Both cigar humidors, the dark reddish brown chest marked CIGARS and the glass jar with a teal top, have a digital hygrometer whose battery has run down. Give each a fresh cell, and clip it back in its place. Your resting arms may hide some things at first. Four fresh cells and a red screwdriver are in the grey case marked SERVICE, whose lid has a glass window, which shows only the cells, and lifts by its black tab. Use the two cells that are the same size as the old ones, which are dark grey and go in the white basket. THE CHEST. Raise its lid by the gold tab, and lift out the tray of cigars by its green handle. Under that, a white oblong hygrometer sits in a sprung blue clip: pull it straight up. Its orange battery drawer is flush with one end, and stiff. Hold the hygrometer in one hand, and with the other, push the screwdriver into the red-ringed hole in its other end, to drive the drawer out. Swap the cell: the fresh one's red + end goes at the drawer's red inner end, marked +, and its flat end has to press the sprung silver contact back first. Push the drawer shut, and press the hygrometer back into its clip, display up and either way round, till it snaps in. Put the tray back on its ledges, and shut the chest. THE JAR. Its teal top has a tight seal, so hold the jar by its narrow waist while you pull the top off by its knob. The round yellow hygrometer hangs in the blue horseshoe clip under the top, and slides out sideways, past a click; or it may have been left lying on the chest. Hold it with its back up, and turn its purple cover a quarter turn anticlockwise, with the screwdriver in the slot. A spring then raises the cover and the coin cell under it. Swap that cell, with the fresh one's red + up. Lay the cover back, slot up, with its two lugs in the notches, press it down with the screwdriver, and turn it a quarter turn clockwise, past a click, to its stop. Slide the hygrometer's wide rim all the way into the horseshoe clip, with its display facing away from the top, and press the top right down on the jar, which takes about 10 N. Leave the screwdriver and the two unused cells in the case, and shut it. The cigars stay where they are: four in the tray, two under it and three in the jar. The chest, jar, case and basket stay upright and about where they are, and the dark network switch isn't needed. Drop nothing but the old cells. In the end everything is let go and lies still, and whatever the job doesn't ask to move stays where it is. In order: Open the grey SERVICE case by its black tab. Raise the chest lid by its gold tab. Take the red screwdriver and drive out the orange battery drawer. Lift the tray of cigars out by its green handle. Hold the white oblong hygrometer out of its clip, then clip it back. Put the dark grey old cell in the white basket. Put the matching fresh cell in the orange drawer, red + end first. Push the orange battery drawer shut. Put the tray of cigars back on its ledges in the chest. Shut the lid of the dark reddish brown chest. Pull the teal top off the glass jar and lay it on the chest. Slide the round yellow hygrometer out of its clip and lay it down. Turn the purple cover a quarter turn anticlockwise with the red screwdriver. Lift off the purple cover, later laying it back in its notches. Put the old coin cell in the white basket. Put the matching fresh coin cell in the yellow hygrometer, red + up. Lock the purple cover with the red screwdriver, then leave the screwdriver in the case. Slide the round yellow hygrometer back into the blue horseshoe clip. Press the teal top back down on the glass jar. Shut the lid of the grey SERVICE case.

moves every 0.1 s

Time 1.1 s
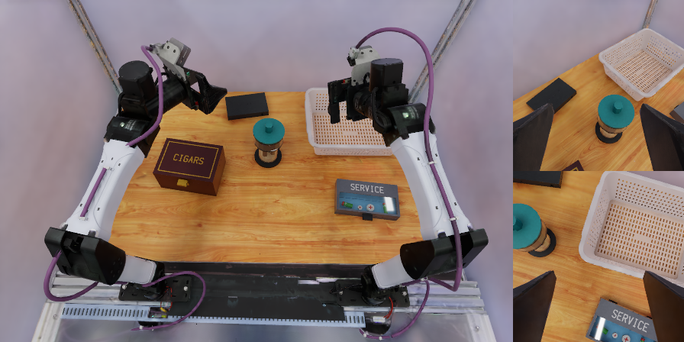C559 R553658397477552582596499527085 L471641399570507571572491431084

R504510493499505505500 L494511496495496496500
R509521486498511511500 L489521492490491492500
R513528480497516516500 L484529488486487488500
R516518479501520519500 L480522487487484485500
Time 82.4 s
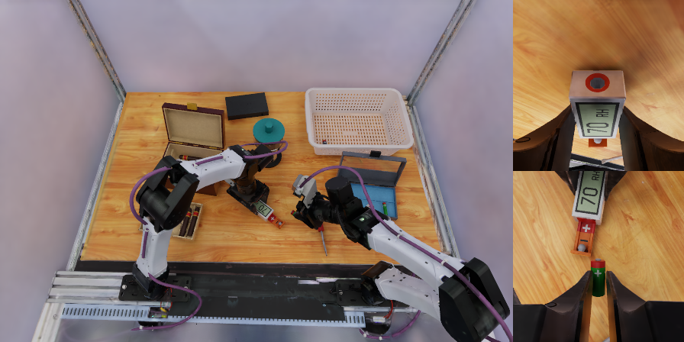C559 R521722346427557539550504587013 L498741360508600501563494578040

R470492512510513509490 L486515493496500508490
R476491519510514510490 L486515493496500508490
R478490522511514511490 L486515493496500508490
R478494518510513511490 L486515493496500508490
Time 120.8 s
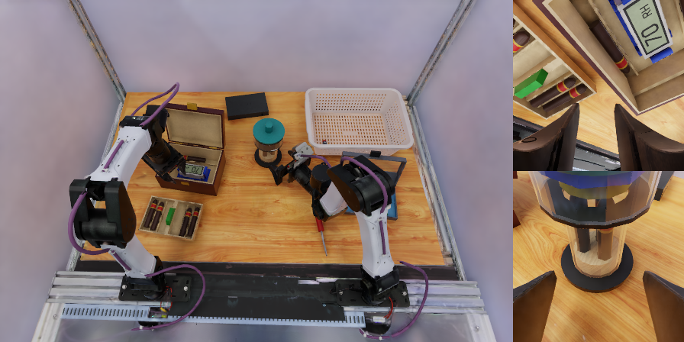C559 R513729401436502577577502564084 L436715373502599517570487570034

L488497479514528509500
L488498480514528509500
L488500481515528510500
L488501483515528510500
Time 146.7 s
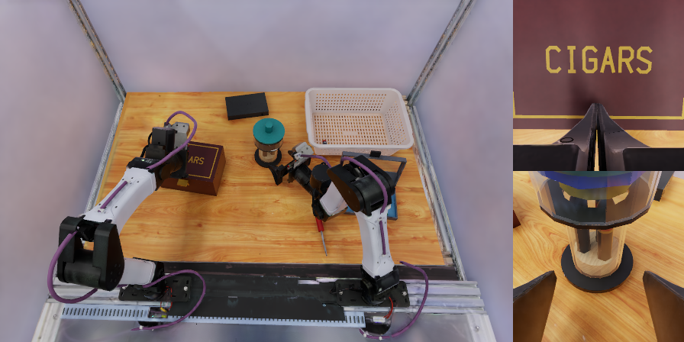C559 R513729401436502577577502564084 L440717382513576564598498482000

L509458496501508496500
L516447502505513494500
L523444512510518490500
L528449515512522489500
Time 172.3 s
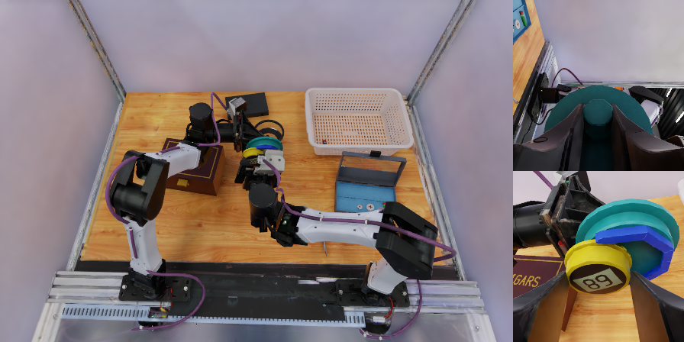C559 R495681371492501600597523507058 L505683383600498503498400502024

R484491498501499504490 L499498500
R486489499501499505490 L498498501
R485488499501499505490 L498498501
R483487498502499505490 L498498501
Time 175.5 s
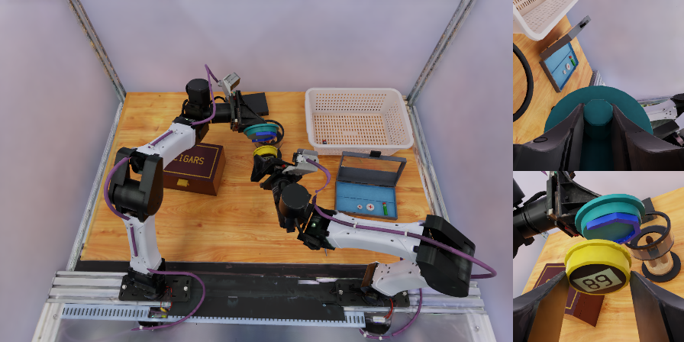C559 R503675369481498598584551517058 L501682400598510516515408465024

R497514497497494497490 L455494520526492512490
R500514498498496496490 L465490513522495509490
R502513498498497496490 L465489511522495509490
R502512498498498497490 L463492509522496509490
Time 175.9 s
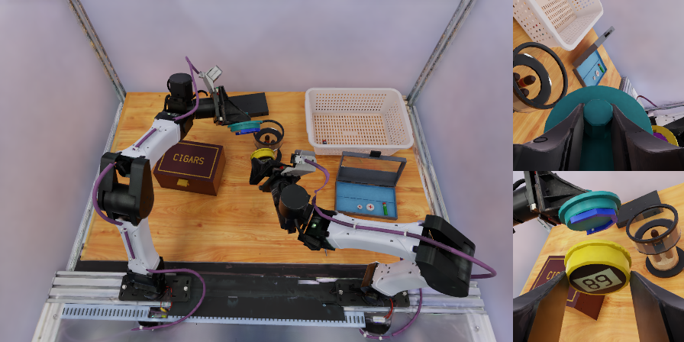C559 R501678368477500597584550520058 L490681404596514525525418448024

R503507499 L466495508519496508490
R503501500 L459496507520495508490
R504497501 L457499505520495508490
R504496501 L462503501517496508490
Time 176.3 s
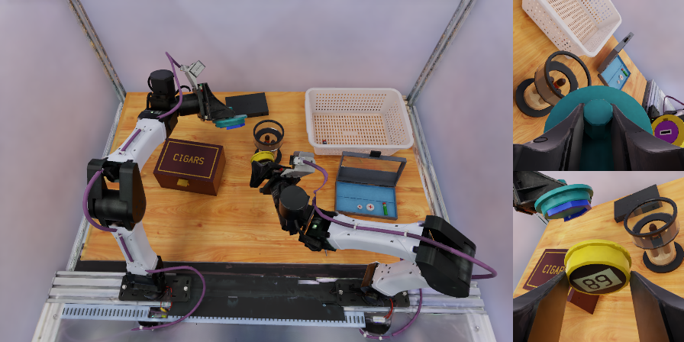C559 R501680367476501597585549520058 L478678407593514533534431435024

R503497501 L460509499517496508490
R502499501 L459512496518497509490
L466513495515498508490
L464513493518498508490
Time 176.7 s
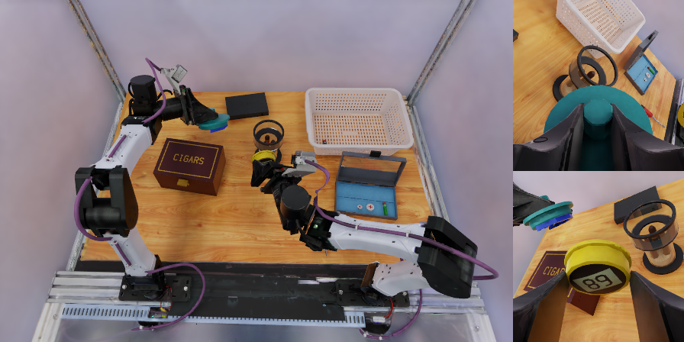C559 R502679367476501597584550520058 L467680407590515541542443429024

L464514491520498509490
L473513490517500507490
L473515489520499508490
L474518487523499509490
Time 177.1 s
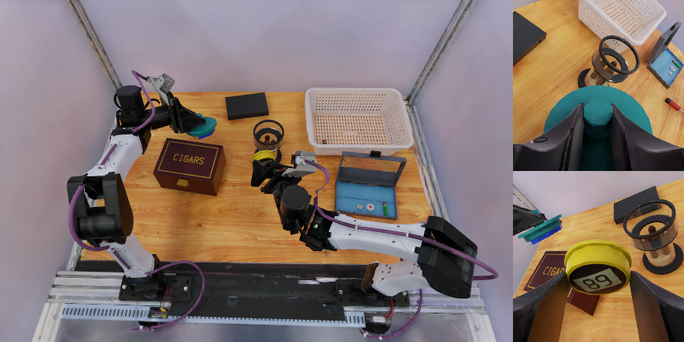C559 R502679367476501597584550520058 L456685405586515548550459424024

L477529480525498510490
L479532479527497510490
L487522486523498508490
L493519489522498508490
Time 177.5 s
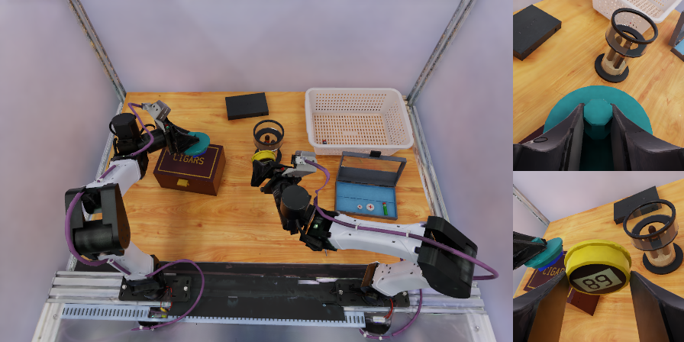C559 R502679367476501597584550520058 L451696397584513553555475420024

L496515493521498507490
L496518491519497507490
L496514495515497506490
L496511499513497505490
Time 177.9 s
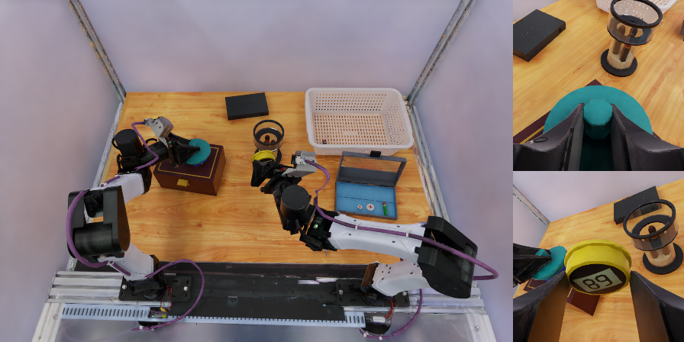C559 R502679367476501597584550520058 L451701393583510555556487418024

L496509502511497504490
L497513501508497504490
L498516500505497503490
L498516501503498503490
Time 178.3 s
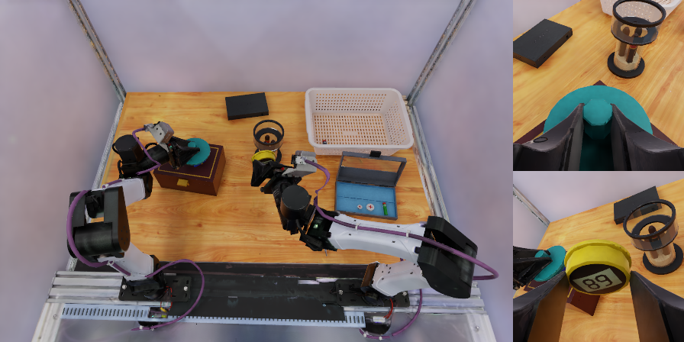C559 R502679367476501597584550520058 L451702393582506557558496418024

L498518501
L498520502
L498524502
L499525501
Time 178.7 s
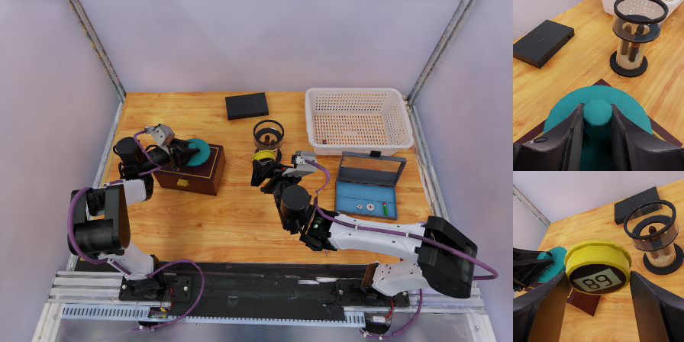C559 R502679367476501597584550520058 L451703393582506558558498418024

L499522501
L499517501
L499514501
L499514501
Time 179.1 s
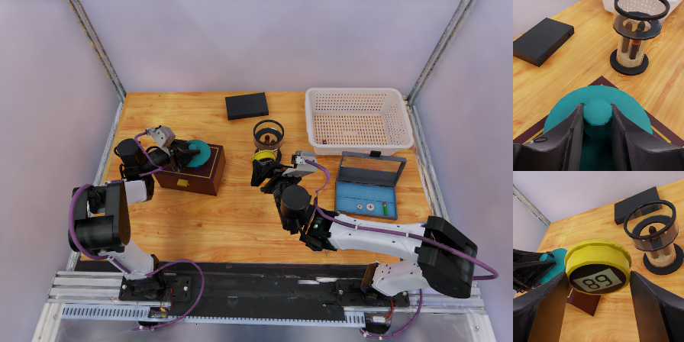C559 R502679367476501597584550520058 L451704393582506558558499418024

L499515501
L499515501
L499514500
L499509500
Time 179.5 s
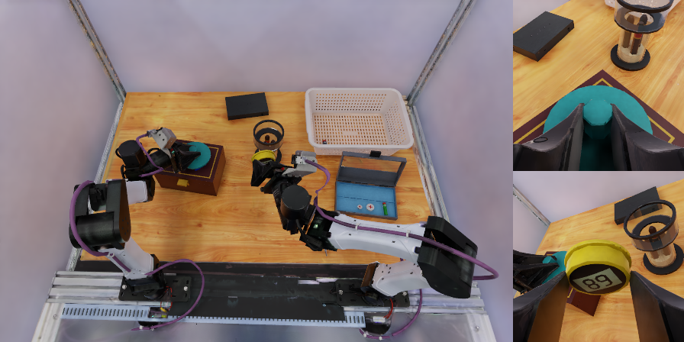C559 R502679367476501597584550520058 L450707393581507558558498419024

L500503500
L500503500
L500503500
L500503500
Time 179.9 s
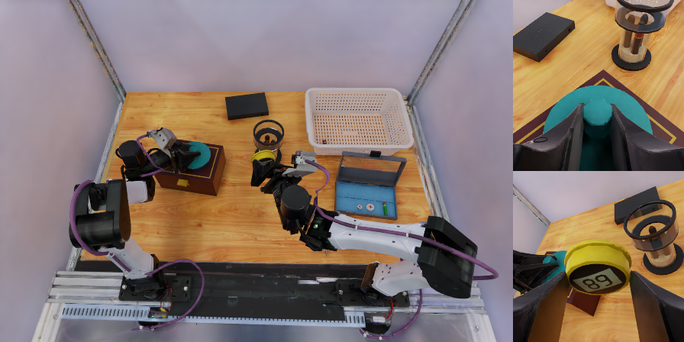C559 R502679367476501597584550520058 L450707393581507558558499419024

L500503500
L500503499
L499503499
L500503499
L500502499
L500502499
L500503499
L500503499
L501503499
L500502499
L500502499
L500502499
L500502499
L500501499499500500525
L499500500499500500525
L499499500500500500523
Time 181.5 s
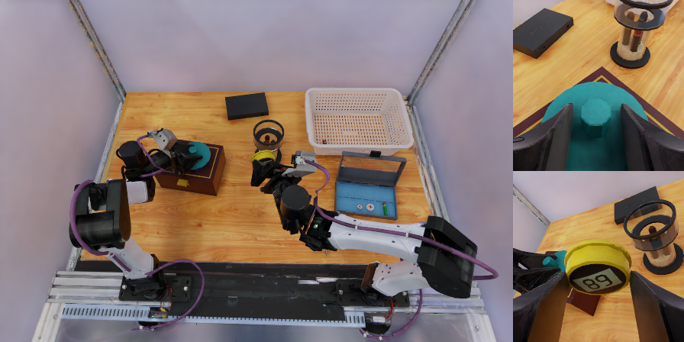C559 R502679367476501597584550520058 L450708393581508558558497419047

L499494502
L499485502
L499476502
L500467501501500500500
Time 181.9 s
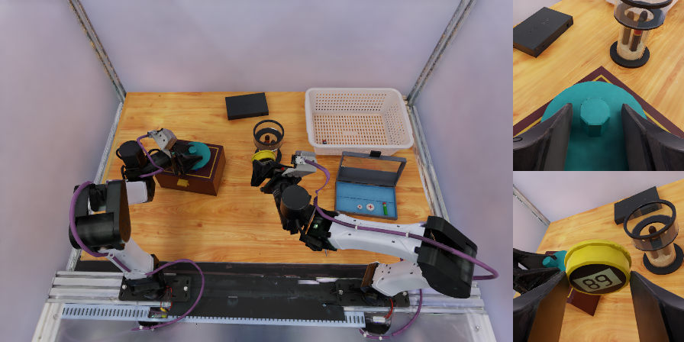C559 R502679367476501597584550520058 L450708392581509558559496419048

L500460501500501499500
L502453501498503497500
L504451500495504496500
L508453495489506493500
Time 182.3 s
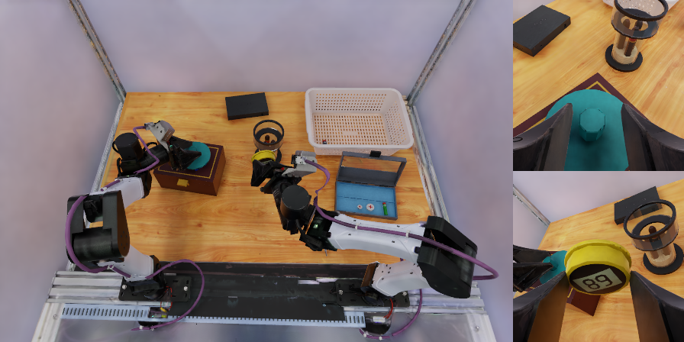C559 R502679367476501597584550520058 L450703392581512558559490420048

L511457490484508491500
L515460487481509489537
L518463485480510488537
L520464483479510487527
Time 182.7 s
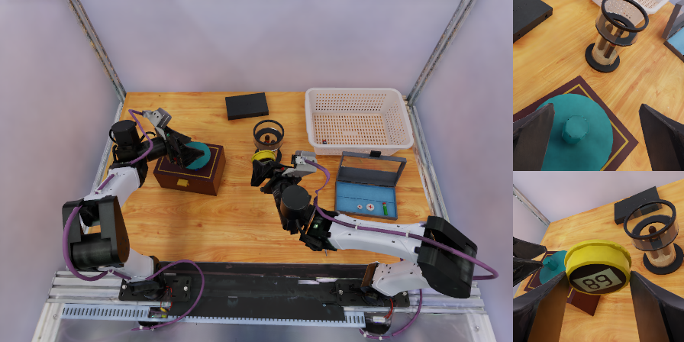C559 R502679367476501597584550520058 L453696390584517552554466423084

L523463482480511486500
L525462483480511486500
L525463484480511486500
L526465486480511486500
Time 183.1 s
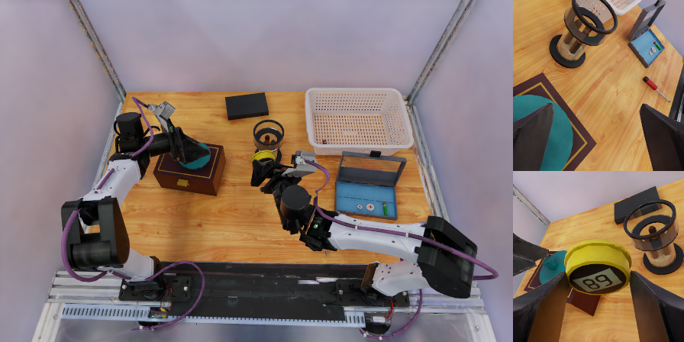C559 R502679367476501597584550520058 L458692386588519543546446430084

L527468487480511486500
L528472487479510486500
L528471487479510486500
L528470488480510486500
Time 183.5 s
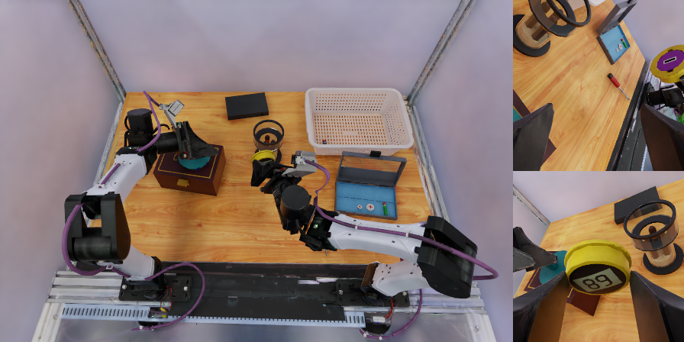C559 R502679367476501597584550520058 L466690382593519532534423446084

L528468489480510486500
L529469489481510485500
L529468490482510485500
L529468490483510485500
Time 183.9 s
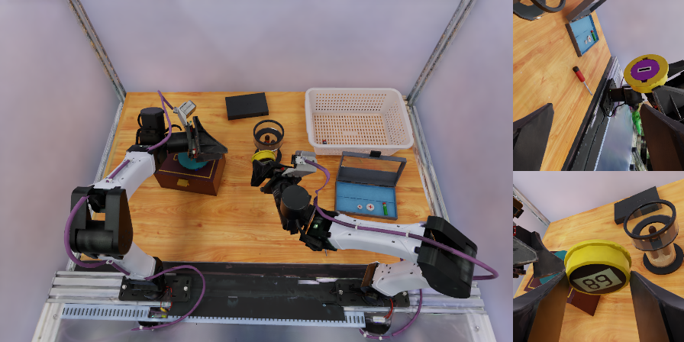C559 R502679367476501597584550520058 L475687379596515523522408467084

L529471489483510485500
L527474487483510486500
L524477487485509487500
L519478488488508488500
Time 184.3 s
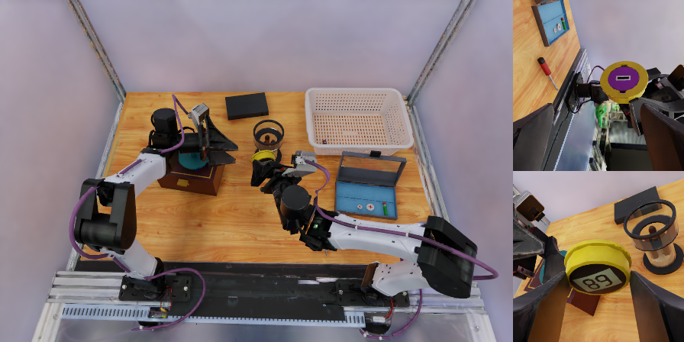C559 R502679367476501597584550520058 L483685376598509515511401487084

L512478491494506491500
L509478492497506492500
L508479492499506493500
L509482491499506493500
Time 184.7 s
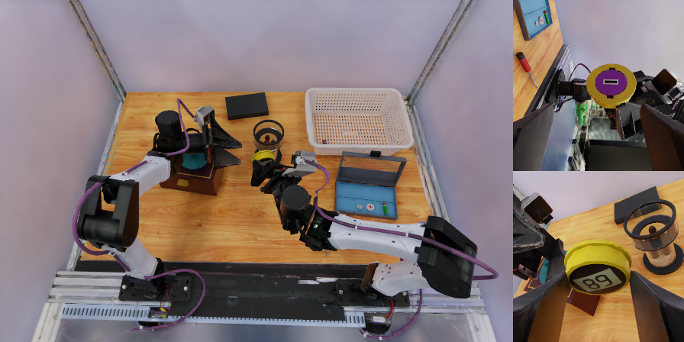C559 R502679367476501597584550520058 L486683376599505513505400497084

L510485490498507493500
L509485490498506493500
L509484491499506493500
L506484492501505495500
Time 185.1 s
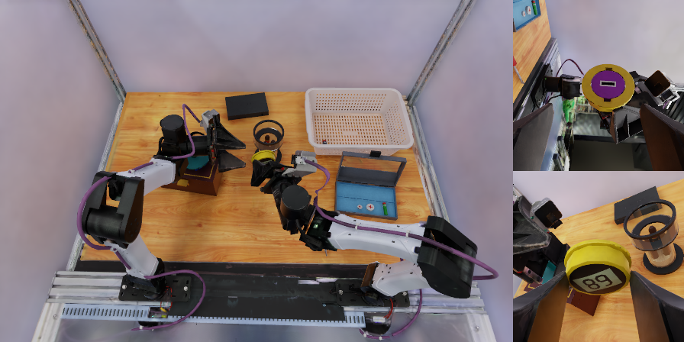C559 R502679367476501597584550520058 L489683374599501511501400506084

L503484493504505496500
L501484495505504497500
L500485495506504497500
L500486495507504497500
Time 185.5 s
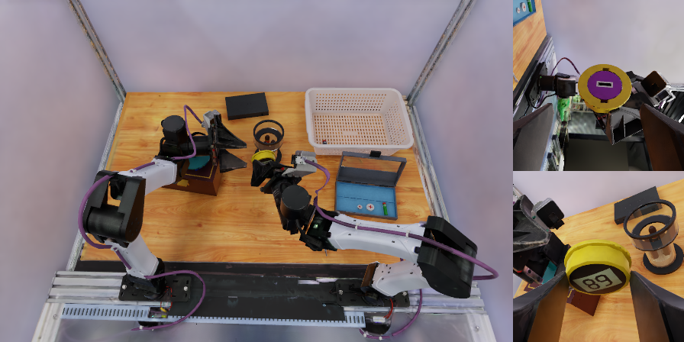C559 R502679367476501597584550520058 L489682374600500510500400507084

L500486495507504497500
L500488496506503498500
L500491497505502499500
L500493499504501499500
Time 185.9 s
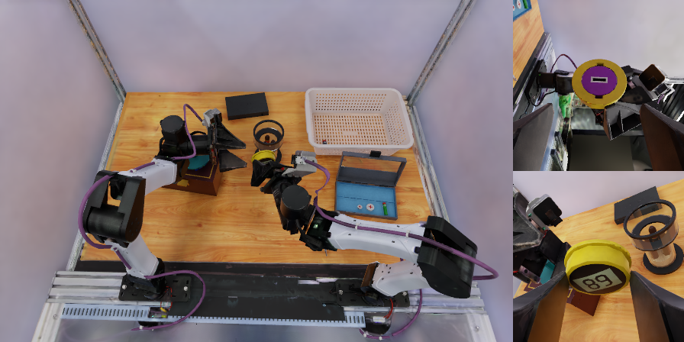C559 R502679367476501597584550520058 L489681373600499507498400504084

L501494500503501499500
L501494501
L501495501
L500496502
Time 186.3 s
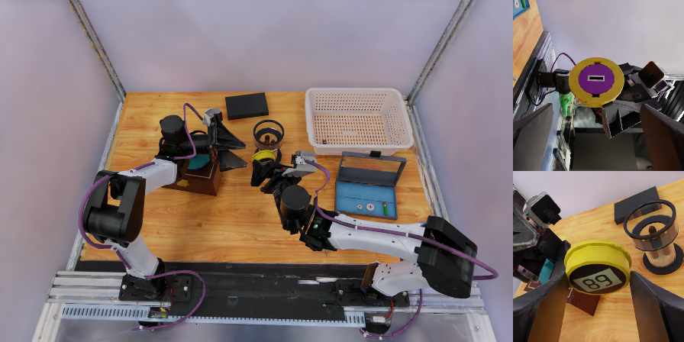C559 R502679367476501597584550520058 L489680372600498506498400502084

L500497502
hold
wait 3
L508502498
L515504496498501499500
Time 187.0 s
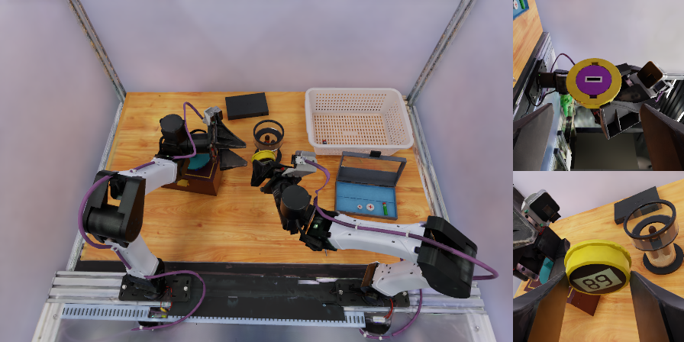C559 R502679367476501597584550520058 L490679372600497505497400502084

L521505496497501498500
L522506498497500498500
L516508503497498499500
L513506506498497499500
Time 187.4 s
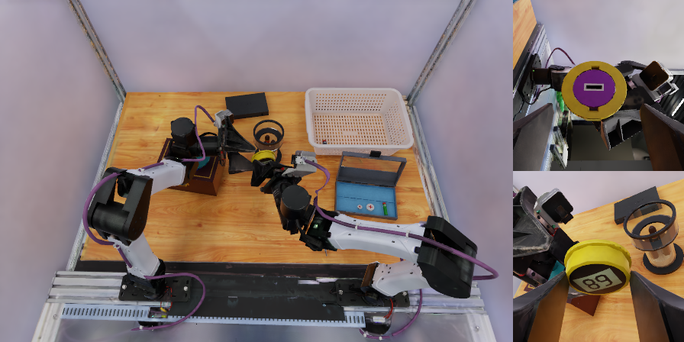C559 R502679367476501597584550520058 L496680369600496501496400504084

L512504507499496499500
L512504508500496500500
L510504507500497500500
L509504508500497500500
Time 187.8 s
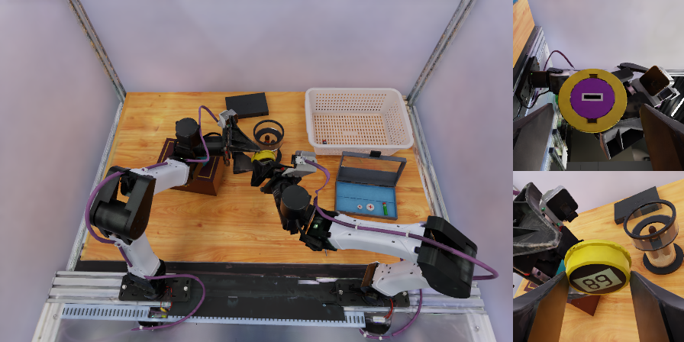C559 R502679367476501597584550520058 L499679369600495501495400503084

L508506508499497500500
L510507508498497500500
L511506507499497500500
L508504507499497500500
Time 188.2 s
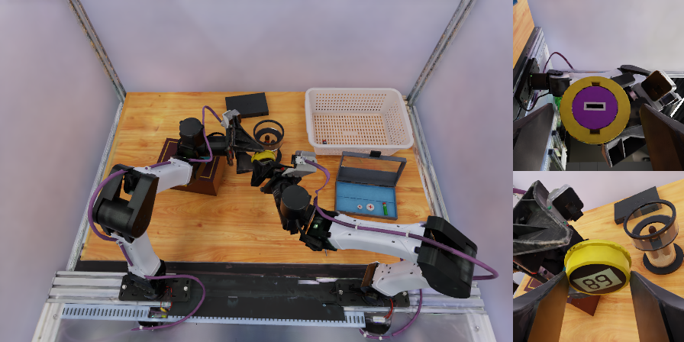C559 R502679367476501597584550520058 L502680370600495501495400504084

L505504507500496500500
L503504507499496500500
L502505506499497501500
L502505506
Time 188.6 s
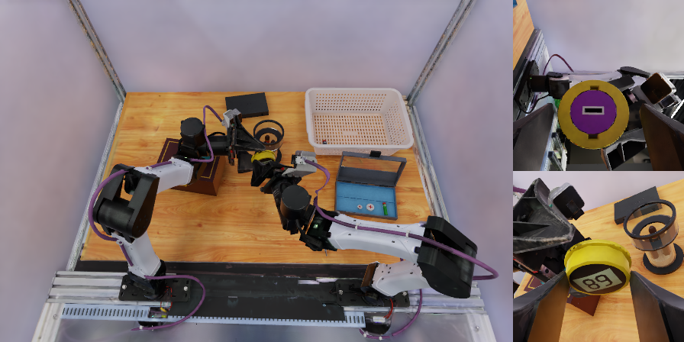C559 R502679367476501597584550520058 L502679370600495502495400504084

L502505505
L502505505
L501505503
L501504502
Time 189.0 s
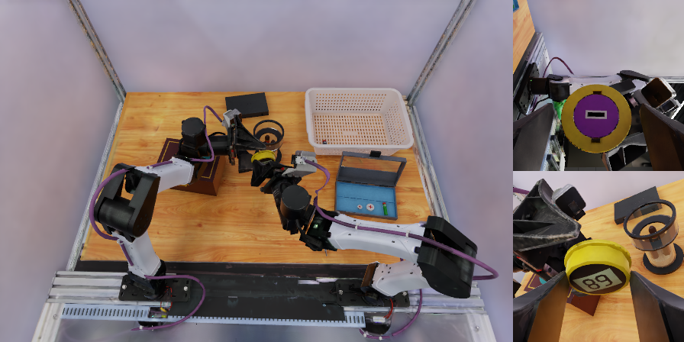C559 R502679367476501597584550520058 L503680371600496504496400505084

hold
hold
hold
L500500499501500499460
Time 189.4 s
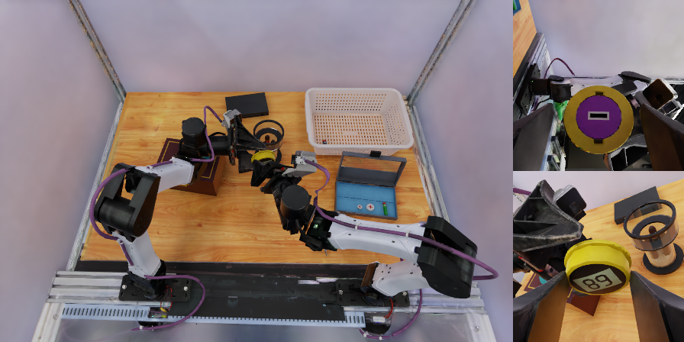C559 R502679367476501597584550520058 L503681372600496504496400505079

L500499499501500499460
L500499499501500499460
L499499499501500500460
L499499499501500500460
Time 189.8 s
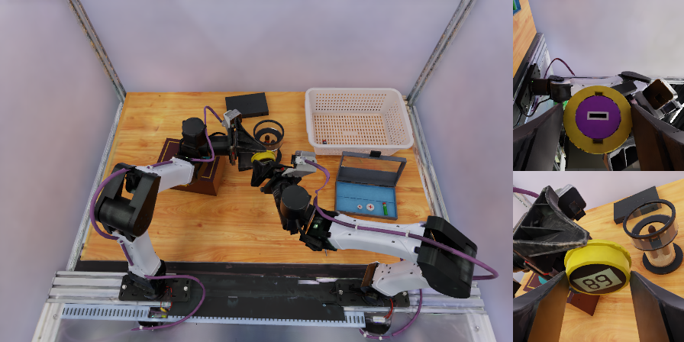C559 R502679367476501597584550520058 L503681372600496504496400505065

L500499499501500500460
hold
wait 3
R499499500500500500519
R499499500500500500519
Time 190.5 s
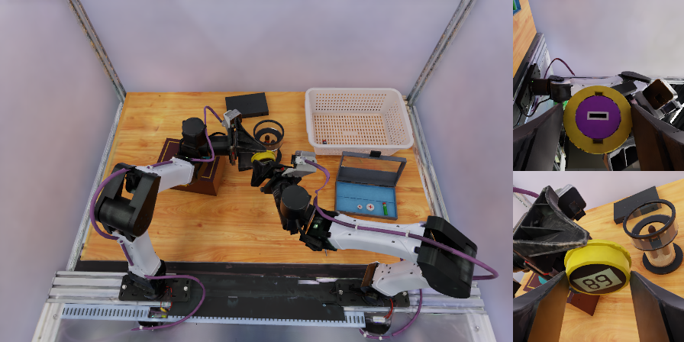C559 R502679367476501597584550520066 L503681372600496504496400504065

R500499500500500500518
hold
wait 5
R501500494 L498499503
R502500489 L498499505
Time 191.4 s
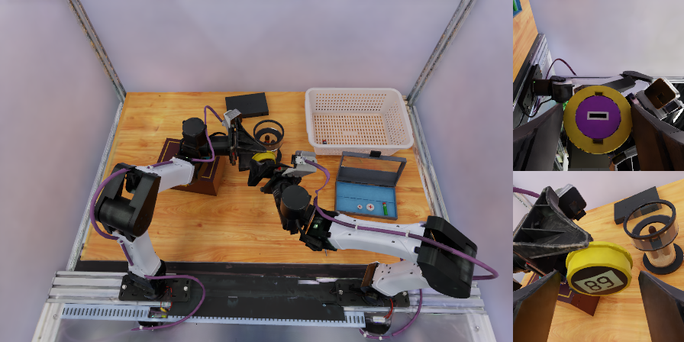C559 R502679367476501597584550520076 L503681372600496504496400503065

R503500486 L498499507
R504500487 L499499506
R505502487 L499499507
R506505488 L498500508
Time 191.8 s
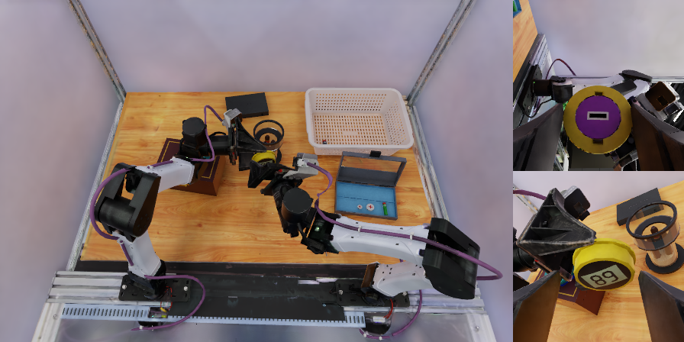C559 R502677365476500597583551520076 L503681372600496504496400503065

R506507487 L498501509
R506507486 L497502510
R506507486 L497503511
R506507489 L497503511
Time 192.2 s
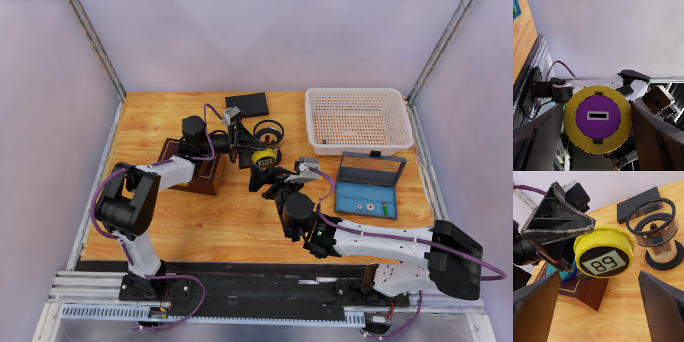C559 R503677362476499597583552521076 L503680373600496505496400502065

R505508492 L497503509
R504508495499500497500 L498503507
R504508495499500497500 L498504506
R503508495499500497500 L498504506
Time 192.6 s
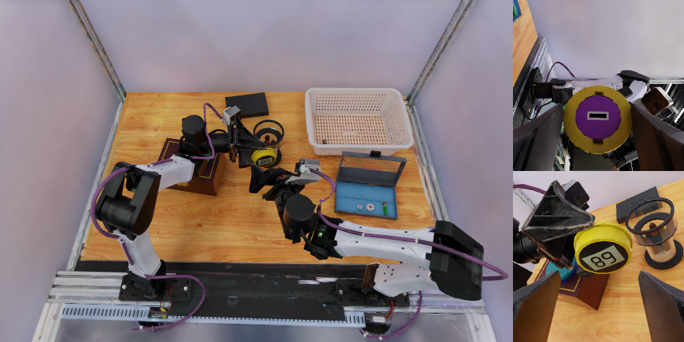C559 R503677362477499597583551520076 L503680373600496505495400502065

R503508495499500497500 L498504506
R502506496 L498503505
R502504497 L498502503
R501502499
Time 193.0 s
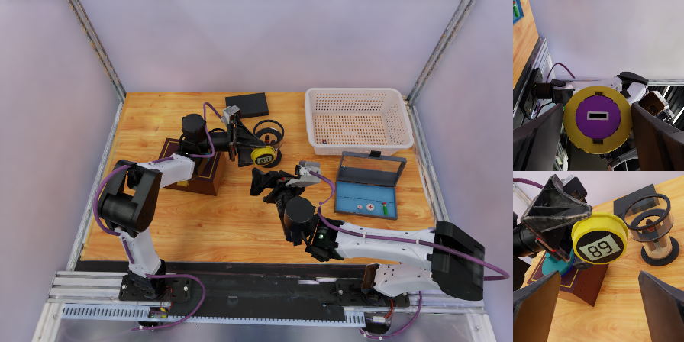C559 R504679361477501597584550520076 L502681375600496505496400504065

hold
hold
hold
hold
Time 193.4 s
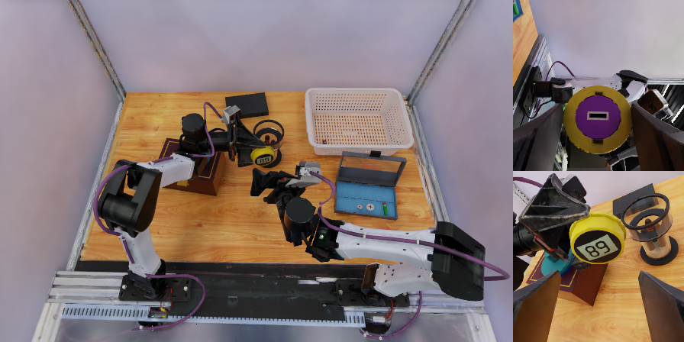C559 R504679361477501597584550520076 L502681375600496504496400504065

hold
R506508498494498497500 L495510498507500501490
R513517495487497494500 L489519495515500502490
R520524493481495492500 L485527493522501504490
R522527492478494491500 L484535489526501505490
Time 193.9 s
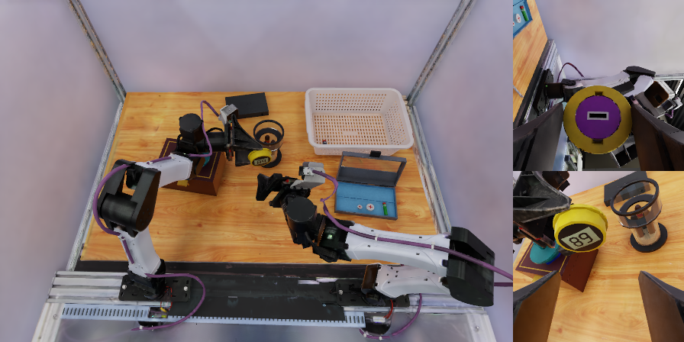C559 R508683358475512596587547517076 L500684375600497504497400492065

R523530493475495490464 L486537486528501506490
R522532491474494489464 L487536483529502506490
R522534488473493489474 L489532482530502506490
R524533486473493490500 L489528481531502506490
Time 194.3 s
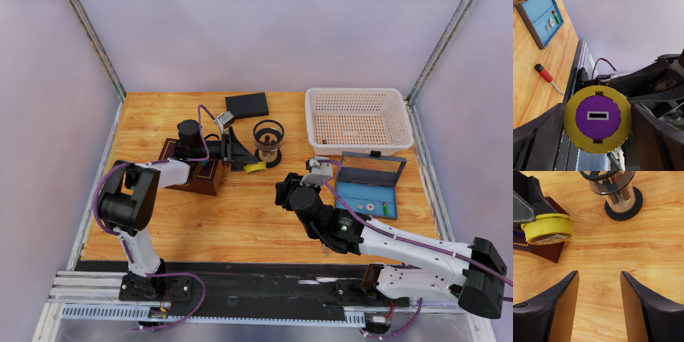C559 R515691357474533591591540511040 L497694373600502503503404473065

R524531485473493490500 L491524480532502505490
R524528485473493491500 L493522481533502505490
R523526485473493492500 L495522482533502505490
R523525484473493492500 L496523483532501506490
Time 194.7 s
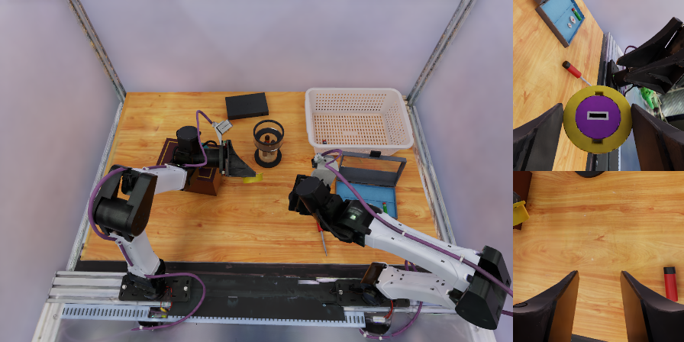C559 R525703353477560576595531504040 L495701369600506502507417445065

R521524484473493492500 L498523483532501506490
R520524485474492491500 L500522483532501506490
R519526486474492491500 L502522483532501506490
R519526486474491491500 L503522483532501506490
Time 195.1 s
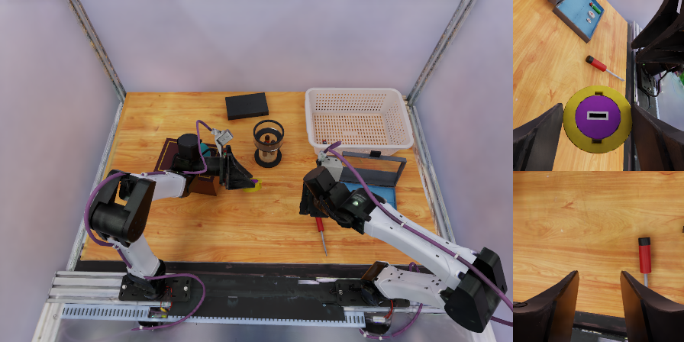C559 R533712349482579558597522500040 L494708366599511504510434425065

R518525488474491491500 L503521484532501506490
R516523489475491492500 L503520486533500506490
R514523492475491492500 L503518487534500505490
R514523492475491492500 L503517488534500505490
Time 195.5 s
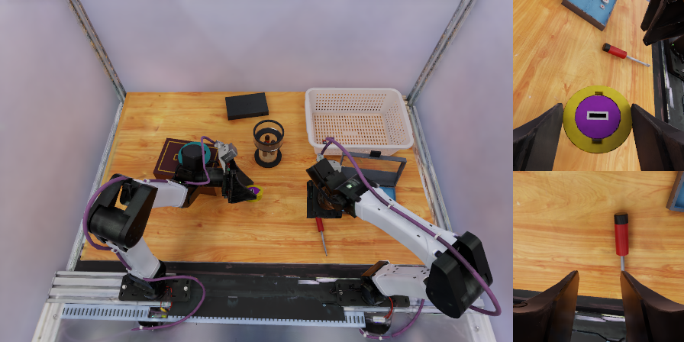C559 R540721346489593535599512501040 L495715362599516506512455412065

R512522495476491492500 L503516490535501505490
R511522496476492493500 L503516491535501505490
R509523498476492493500 L502521491533501504490
R509523500476493493500 L502526490530500503490
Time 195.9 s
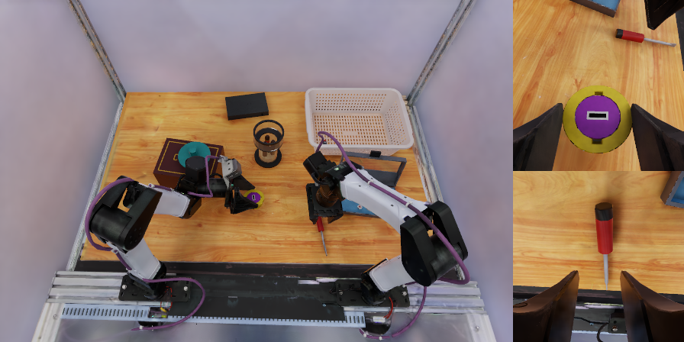C559 R544730345497599511600502505040 L496722359598519508512480403065

R505515500483494495500 L501531492523500502490
R503505500489496498500 L500532494517499501490
R501497499495498501500 L500520497513499500490
R500494501497499502500 L500511498512499499490
